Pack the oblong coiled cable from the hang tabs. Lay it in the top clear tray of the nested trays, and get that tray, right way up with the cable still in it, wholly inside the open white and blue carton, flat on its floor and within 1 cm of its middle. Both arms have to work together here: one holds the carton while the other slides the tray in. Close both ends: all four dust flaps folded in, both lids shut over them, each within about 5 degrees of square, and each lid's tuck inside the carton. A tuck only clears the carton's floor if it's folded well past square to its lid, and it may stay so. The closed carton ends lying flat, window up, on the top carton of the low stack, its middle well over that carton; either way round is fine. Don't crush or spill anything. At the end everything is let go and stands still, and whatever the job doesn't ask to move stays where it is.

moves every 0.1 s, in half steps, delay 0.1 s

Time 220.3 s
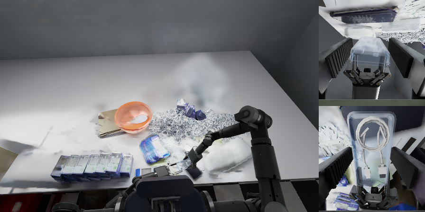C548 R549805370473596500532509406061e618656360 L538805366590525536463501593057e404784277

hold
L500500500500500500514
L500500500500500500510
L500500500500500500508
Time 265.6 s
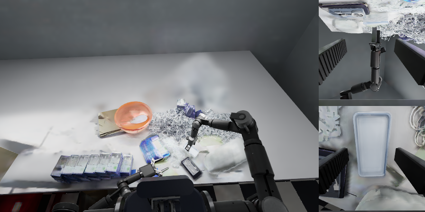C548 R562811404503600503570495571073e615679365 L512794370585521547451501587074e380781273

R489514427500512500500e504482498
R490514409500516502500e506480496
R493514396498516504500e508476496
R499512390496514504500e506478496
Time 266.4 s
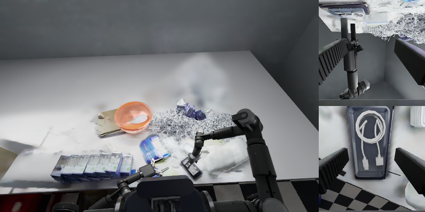C548 R561816369500600499584500555073e617673364 L512794370585521547451501587074e380781273

R500500496
hold
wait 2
L500502500e504502498
L506504502500500504500e510502502
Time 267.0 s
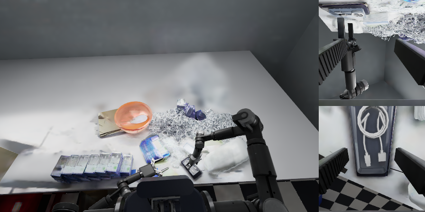C548 R561816369500600499583500555073e617672364 L512794370586521547451501587074e381781273

L510510504498502508500e516504511
L516514505497504512500e521504519
L518516509497506516500e529504523
L520516509495506518500e535504528
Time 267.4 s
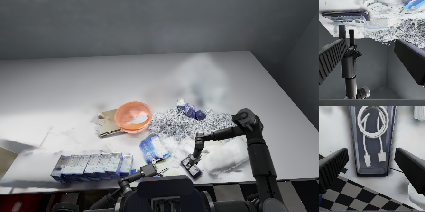C548 R561816369500600499583500555073e617672364 L515799370584531544454499589074e384781276

L520514511495506518500e541504530
L518514511495508522500e546502534
L516514509495508524500e550500538
L514510507495508524500e552498541
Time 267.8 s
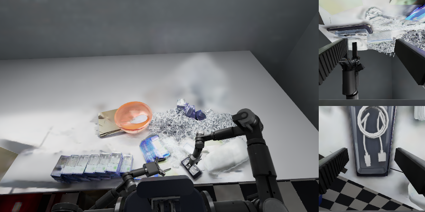C548 R561816369500600499583500555073e617672364 L517804372580547538459496591074e393782283

L510508504495508526500e554496543
L504502502495510528500e558492545
L500496500493510526500e558490545
L496492500493510526500e558488543
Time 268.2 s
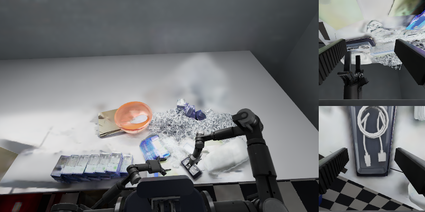C548 R561816369500600499583500555073e617672364 L517808371569566529466494594074e404781292

L490488498495510526500e558484543
L486482493495508524500e554482539
L484480491493508524500e550482536
L482478489495508524500e550480536
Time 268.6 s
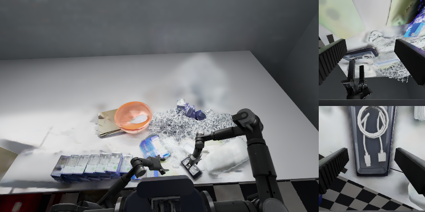C548 R561816369500600499583500555073e617672364 L512806369556580521474493596074e415778300

L480476491495508520500e543480530
L480476489495508518500e539482526
L482478491497506516500e533484522
L488480491497504512500e525486517
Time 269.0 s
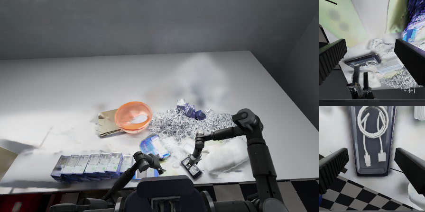C548 R561816369500600499583500555073e617672364 L507803367544588516479493598074e423774305

L492484492498504508500e519490513
L496490496e512494507
L500496498e504498502
hold
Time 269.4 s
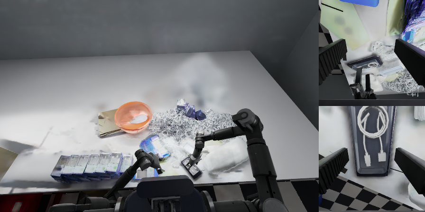C548 R561816369500600499583500555073e617672364 L505801366541590514481493598074e426772308

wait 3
L480508495498502508500e496496508
L429528487493508526500e483492523
L371542482488512543500e468486539
L339534484488512551500e460482546
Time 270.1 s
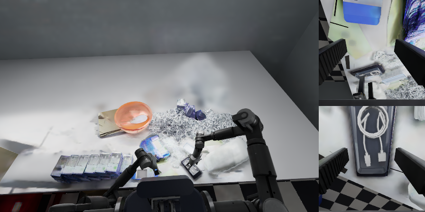C548 R561816369500600499583500555073e617672364 L491806363525597507487496599074e423771311

L344518489488510549500e462480544
L394504495490506534500e475484531
L456498502497502514500e489492514
L492500502
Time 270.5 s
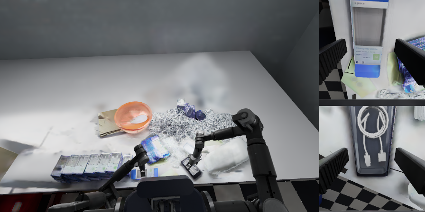C548 R561816369500600499583500555073e617672364 L469808361501600500493500600074e418768318

hold
hold
hold
L480522497500502500500e475510489
L442564489500508500500e429528467
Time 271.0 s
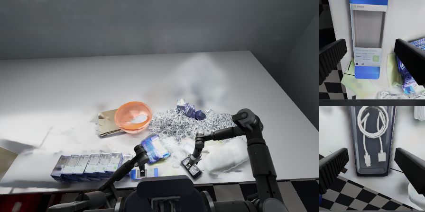C548 R561816369500600499583500555073e617672364 L468809361501600501493499600074e415769317

L429574485498510500500e420530460
L455542488e455516476
L486510495
hold
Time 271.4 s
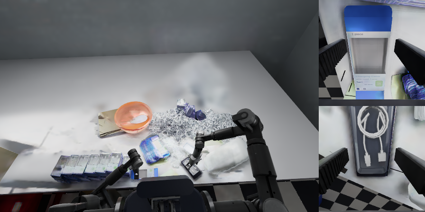C548 R561816369500600499583500555073e617672364 L458818360500600500497500600074e406772312

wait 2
R500502500 L502502498
R500506500 L504504496
R500508502 L502504496e525510479
R500506502 L502502498e529512477
R500506500 L510502492
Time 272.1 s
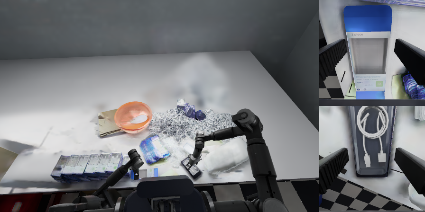C548 R561816369500600499584500555073e617673364 L459819359500600500498500600074e408773310

R498506500 L506502494
R498506500 L502502498
R498506500 L502502498
R500506500 L500504498e511504488
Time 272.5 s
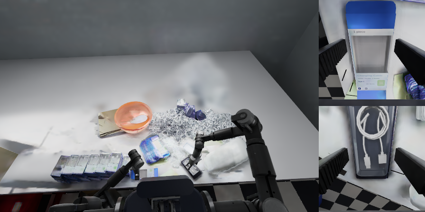C548 R561818369500600499584500555073e617674364 L459819359501600500498500600074e410774309

R500504500 L500504500e513506489
R500504500 L502504498
R500506500 L500504498
R500506500 L500504500
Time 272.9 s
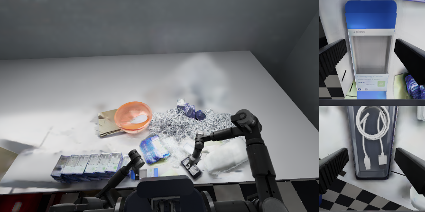C548 R561818369500600499584500555073e617674364 L459820359501600500498500600074e411774308

R500506498 L500504500
R500506498
hold
hold
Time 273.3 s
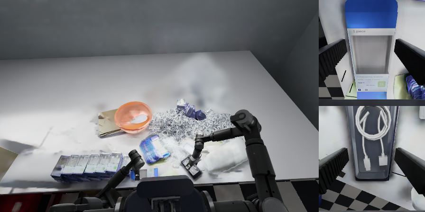C548 R561819369500600499583500555073e616675365 L460820359501600500498500600074e411775307

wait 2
L500506500
R500502500 L498508502
R500502500 L498508500
R500502500 L498508500
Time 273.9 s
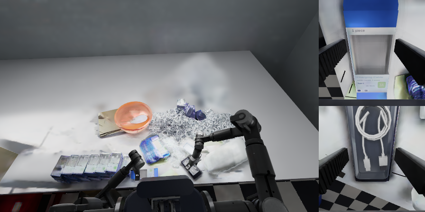C548 R561820369500600499583500555073e616675365 L460821359501600500498500600074e411775307

R500502500 L498508500
R500502500 L498506500
hold
R500502500 L498504500
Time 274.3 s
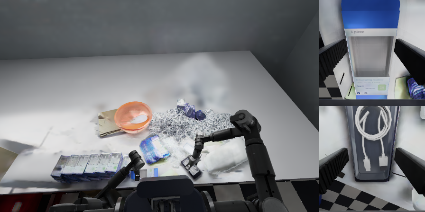C548 R561820369500600499583500555073e616676365 L460822359501600500498500600074e411775307

R500502500 L500504500
R500504500 L500504500
L500506500
L500506500
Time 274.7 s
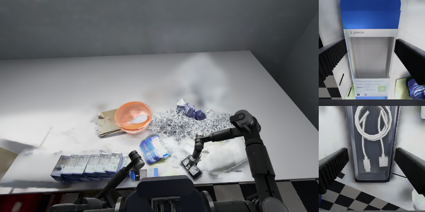C548 R561820369500600499583500555073e616676365 L460823359501600500498500600074e410775306

L498504500
R500502500 L498504500
L500506500
L500506500
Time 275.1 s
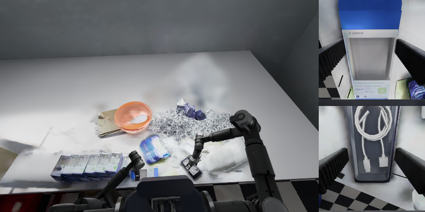C548 R561821369500600499583500555073e616676365 L460824359501600500498500600074e410775306

R500502500 L498504500
hold
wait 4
L500500500500500502495
L502500500500500500495
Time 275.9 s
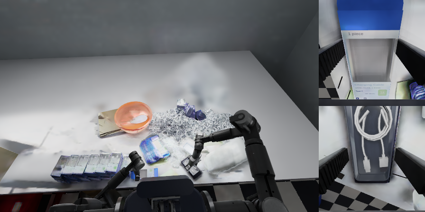C548 R561821369500600499583500555073e616676365 L459825359500600500498500600073e410775306

L502500500500500500491
L500500500500498500491
L502500500502500500495
L500500500500500500495
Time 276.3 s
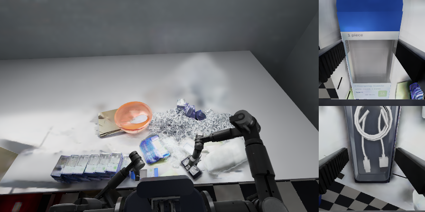C548 R561821369500600499583500555073e616676365 L459825359500600501498499600069e410775306

L500500498500500500495
L500500500500500500505
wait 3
R500500500500500500495
R500500500500500500495
R500500500500500500495
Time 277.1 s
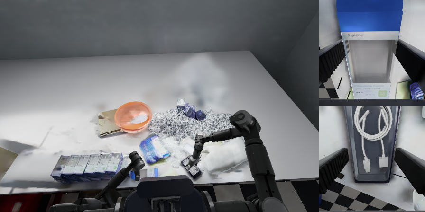C548 R561821369500600499583500555069e616676365 L459825359500600500498500600069e410775306

R500500500500500500495
R500500500500500500495
R500500500500500500495
R500500500500500500495
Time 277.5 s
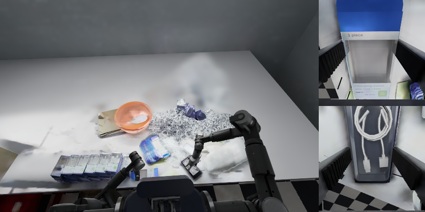C548 R561821369500600499583500555063e616676365 L459825359500600500498500600069e410775306

R500500500500500500495
R500500500500500500495
R500500500500500500495
R500500500500500500507
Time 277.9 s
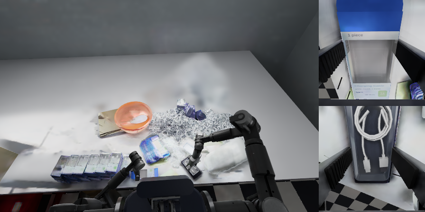C548 R561821369500600499583500555062e616676365 L459825359500600500498500600069e410775306

hold
hold
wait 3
R500496500 L500494502
R500490500 L500490502
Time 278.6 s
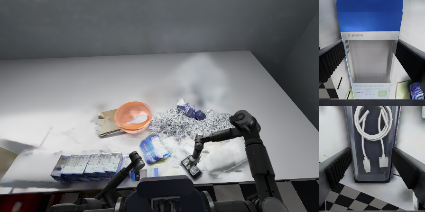C548 R561821369500600499583500555062e616676365 L459825359500600500498500600069e410775306

R500482500 L506482502
R500476502 L510474500
R500480502 L510480502
R500480502 L512482503
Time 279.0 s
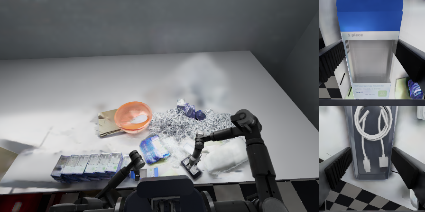C548 R561817369501600500583500555062e617673364 L460821359500600500498500600069e412774307

R500476502 L516480503
R500474502 L522478505
R500474502 L522476503
R500478502 L516480503
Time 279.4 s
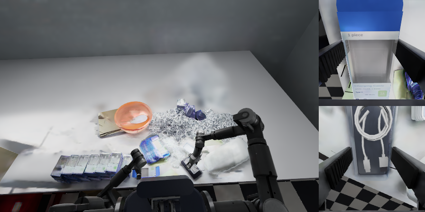C548 R561813369501600499583500555062e618670363 L463817359500600500498500600069e415773309

R500490502 L508492502
L504498502
hold
hold
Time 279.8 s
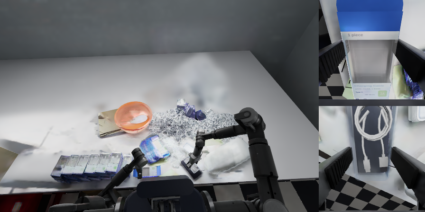C548 R561811369501600500584500555062e618669363 L464816359500600500498500600069e419770313

L527458513500500494500e517484525
L582366534501502478500e555442575
L618292544502508468500e581406606
L597314531503512476500e572410589
L545408516505506488500e536454542
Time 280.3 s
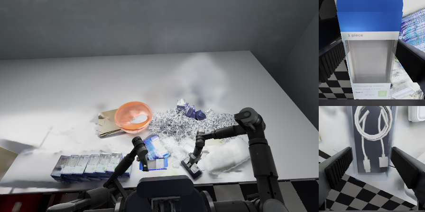C548 R561811369501600500583500555062e618669363 L483784365517599499503501600069e427761324

L514476507
hold
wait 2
R498494502500496500500e498498500
R490480506500486496500e488490499
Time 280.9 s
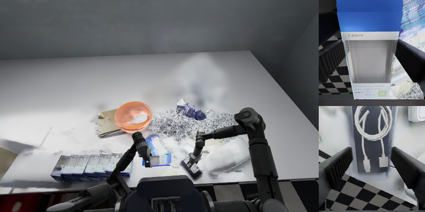C548 R561811369501600500583500556062e617668363 L484781365518598500503500600069e430756328

R480460509500476494500e474480501
R465442510500464492500e462470498
R459426510499456488500e452464498
R454416504497450486500e446460495
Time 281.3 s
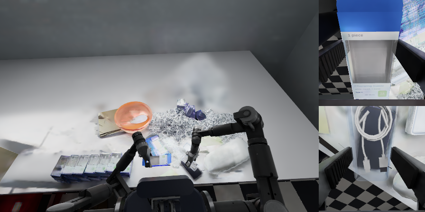C548 R556800370508600499565495576062e611663362 L484781365518598500503500600069e430756328

R452408498497446486500e442456491
R453406488495444488500e443454487
R457406480491446488500e445456485
R465416478491452488500e449462484
